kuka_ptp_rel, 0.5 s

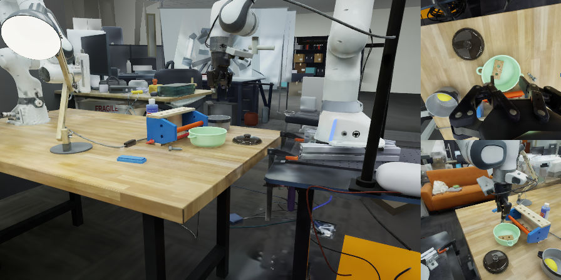R joints 3 -6 -4 -149 8 142 8, 435 8 194, 0 9 -100, 28 96 8, 56. Camera 17 1148 328, 36 -90 -25, -93 -37 0

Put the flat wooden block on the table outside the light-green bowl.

PTP_REL {A1 0.59, A2 9.07, A3 0.42, A4 2.25, A5 -2.85, A6 7.09, A7 8.83}
GRIP(56.2)
